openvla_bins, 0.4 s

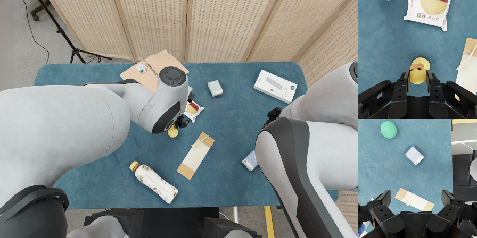R 253 69 551, -1 37 93, -10 92 -37, 85. L -26 18 786, -3 39 92, 88 45 -16, 26. Camera 840, 2 -38 -93

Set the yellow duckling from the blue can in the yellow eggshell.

128 128 128 128 128 128 255 127 134 135 128 128 128 0
